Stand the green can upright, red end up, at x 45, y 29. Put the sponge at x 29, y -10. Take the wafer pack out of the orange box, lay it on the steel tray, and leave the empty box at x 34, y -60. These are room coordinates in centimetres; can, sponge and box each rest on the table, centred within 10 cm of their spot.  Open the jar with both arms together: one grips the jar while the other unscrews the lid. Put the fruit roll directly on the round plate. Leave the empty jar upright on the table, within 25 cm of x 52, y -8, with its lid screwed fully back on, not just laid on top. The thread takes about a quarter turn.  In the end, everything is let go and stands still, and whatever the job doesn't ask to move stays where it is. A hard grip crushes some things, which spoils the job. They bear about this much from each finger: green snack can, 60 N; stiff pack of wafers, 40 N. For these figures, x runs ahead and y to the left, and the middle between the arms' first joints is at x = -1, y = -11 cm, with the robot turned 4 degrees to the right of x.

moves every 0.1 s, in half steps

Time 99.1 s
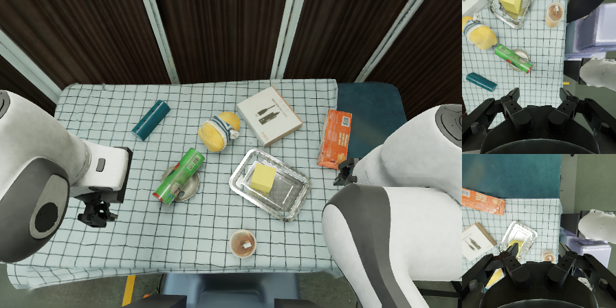C566 R553635276500600499497499400085e550549160 L431633281500600500496500400085e426550163

R471534528500504500500 L511538520504478493500
R444568554500506500500 L523574541507456485500
R418600579500510500500 L534612559510436476500
R401626590496512501500 L536638563508428473500
R394636594493514504500 L533646566506424472500
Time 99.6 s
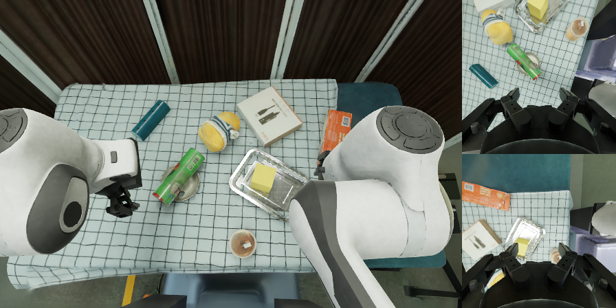C566 R544646286502600503494503400085e549545171 L436645290510599510526507404085e427547171

R394636597493514504500 L533644566506422472500
R395630601493514504500 L531640567508422473500
R395626604493516504500 L533638566506422475500
R393624606493516504500 L536638566506424475500
R396624606494514503500 L538640566506424475500
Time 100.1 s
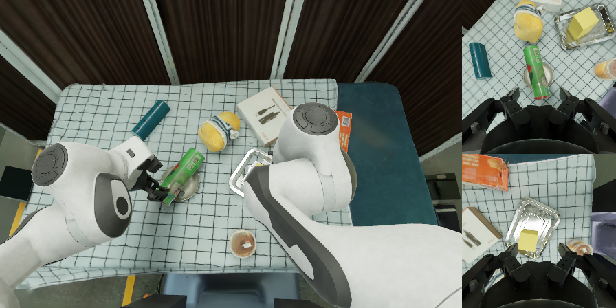C566 R526668303500600502486502401085e547542203 L442668303521594525570503428085e428541195

R426592579496510501500 L526606544502446484500
R455562549496506501500 L512570530499470493500e519508606
R481530527 L500534523499486499500
R496508513 L494508520501494499500
R498498507 L494498514
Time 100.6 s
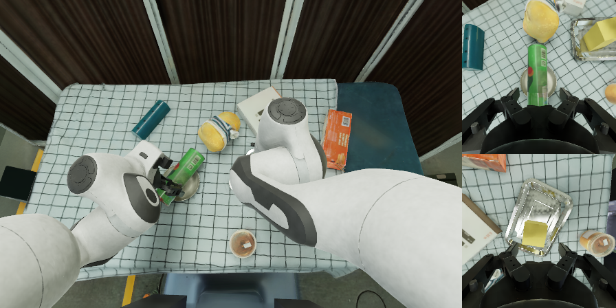C566 R518678311498600500483499401085e546545220 L445679307521594528581500442085e430542212

L494498508
L493500504
L494502503
L496502501
hold
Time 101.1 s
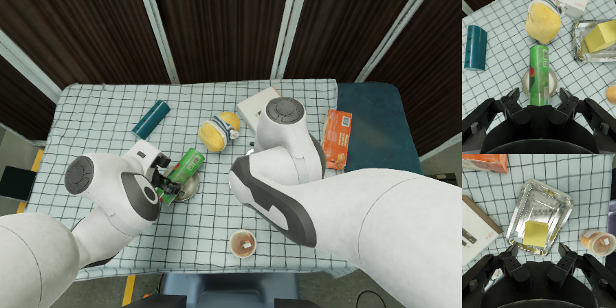C566 R518677311499600500482500402085e546545220 L445679308521593529582500443085e430542212

hold
hold
hold
hold
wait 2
R506536506499516499500 L501534501
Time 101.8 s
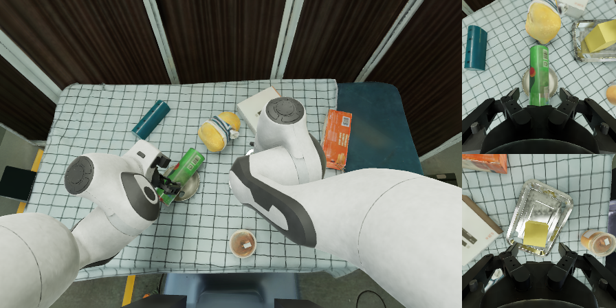C566 R518677311500600500481500402085e546546221 L445679308521593529582500443085e431542213

R511570514499532499500 L501566501
R510596516500532500500 L501592501
R503610517500522503500 L501606504
R497608514500512503500 L501600510
R494598514501506501500 L503588514
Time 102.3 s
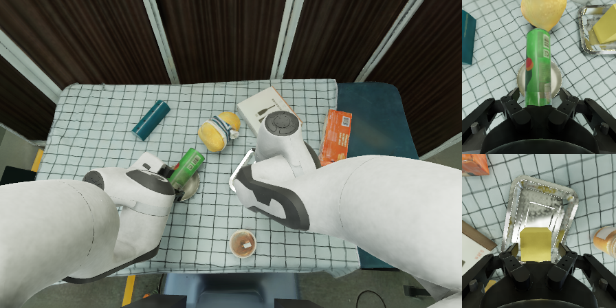C566 R521693311501600498467499405085e546550231 L444694306521593529582499443085e435547228

R493574515 L505566517
R491554517 L505548517
R491530517 L505524514
R493512515 L504508513
R494502514 L504496510
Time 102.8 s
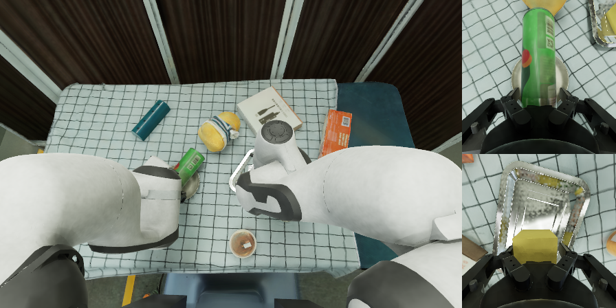C566 R520702311501600498467498406085e545555239 L444703307520594528582500442085e438552238

R496498513 L503492509
R496498513504502504460 L503490509504500499460
R496498510504502504460 L503492506504500499460
R497500508503500503460 L503492506503500497460
R499500504501500501460 L501494504501500499460
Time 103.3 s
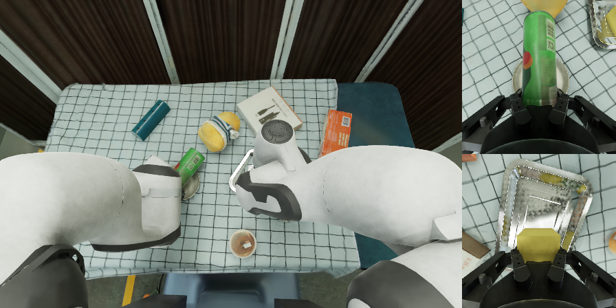C566 R520702313501600500467500406057e545555239 L444703307520593529582500442057e438552238

R500502503501500501460 L501494501501500499460
R499502501501500501460 L501494501501500499460
R500502500499500501460 L501494501501500499460
L501494501501500499460
L501494501501500499460
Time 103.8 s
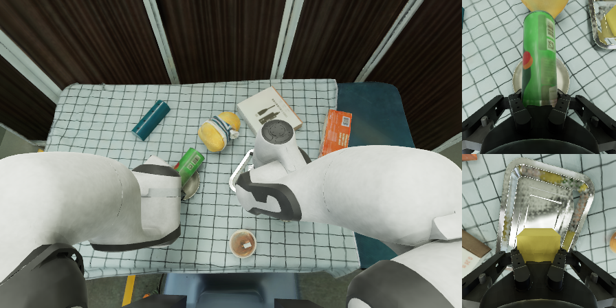C566 R519702313500600500467500406056e545555239 L444702308520593529582500442055e438552238

L501494501
L503494500
L503496500
L503496500
hold
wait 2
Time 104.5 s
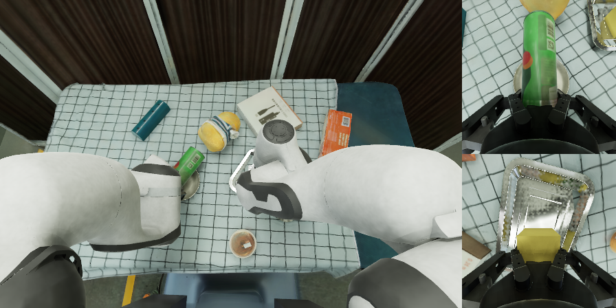C566 R520702313500600500466500406056e545555239 L445702308521593530582500442055e438552238

hold
hold
hold
hold
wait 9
R500452500 L499458499
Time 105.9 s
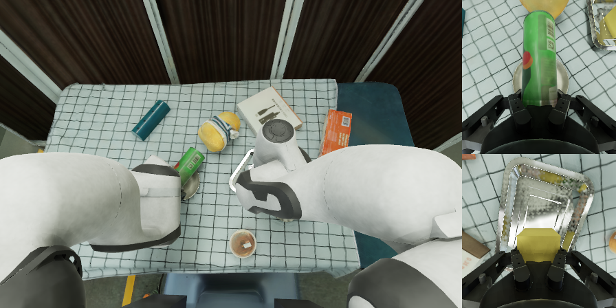C566 R519702313500600499467499406056e545554238 L445702308521593530582500442054e437551237

R500404500 L497418500499500501490
R492360491 L479380498486502514490
R486328480504496499490 L458354494475504526490e431438330
R456348440507488499490 L431352486458510546490e432448337
R427382404509482497490 L403350480442514564490e442460362
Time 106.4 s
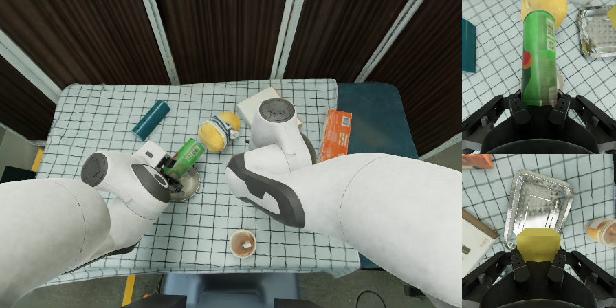C566 R515684313499600497468497405056e545548228 L445690311520594526579500439054e434546226

R405432372507478496490 L372346474426516585490e455472396
R394468355504476496490 L335340470416518606490e469482436
R392486354504476496490 L291342473409518627490e482496484
R394490358506478497490 L251342487408520644490e494508534
R395488365507480499490 L217360503412520654490
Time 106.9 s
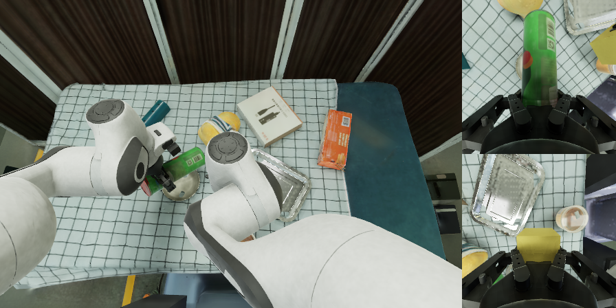C566 R490678287499600495489495401056e541544212 L439674303499599488566491426054e429543217

R396486372510480499490 L205382523419520653490e510542632
R402500381510482499490 L222412540425520641490e515560671
R405516386511482500490 L264456558431518622490e520580700
R436552420511490500490 L319510563439516598490
R463584450510496502490 L355548560443516582490
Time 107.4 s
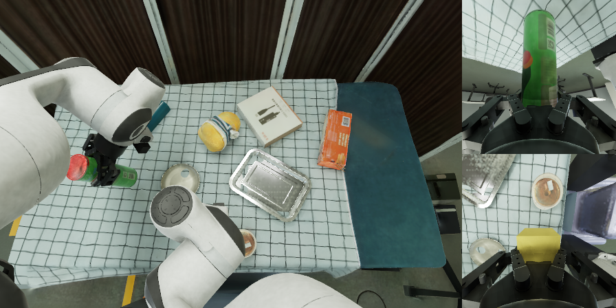C566 R470681265500600498503498400056e537544208 L395658302433558454556499417054e430549234

R489614483507500499490 L404578551462512559490
R499634499 L447590546479510539490
R500606503 L477564545495508524490
R496568501 L488528542504508518490
R490530504 L492500541507508516490
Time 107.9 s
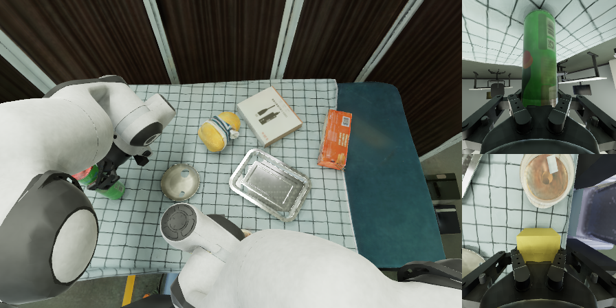C566 R471700263501600496503496400056e532549224 L386671303424539448554493416054e431561253

R487502510506502503490 L492490538510506516490
R490490510508502503490 L492490535508506514490
R493490507510502502490 L489494532508506514490
R499492504508502500490 L494500525505506511490
R501494501506502500490 L497504517503504509490
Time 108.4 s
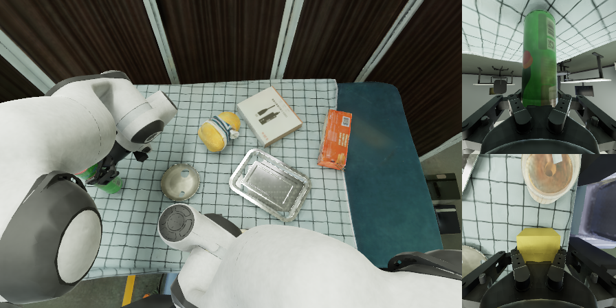C566 R468700264500600499503499400056e531550225 L385669307421537451552499415054e432562253

R506494500 L498510510
R507494502 L499510504
R510494502 L497506503
R510496499 L497502500
R507496496
